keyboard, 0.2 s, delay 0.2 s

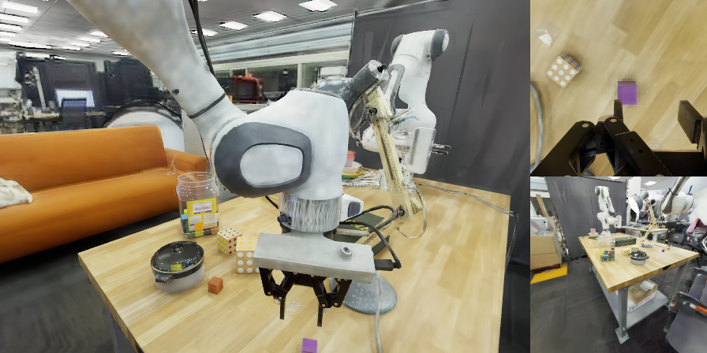R 63 340 342, -1 100 -3, -98 -1 21, 55. Camera 440, 0 29 96, 100 -1 0

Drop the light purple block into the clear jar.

> r1
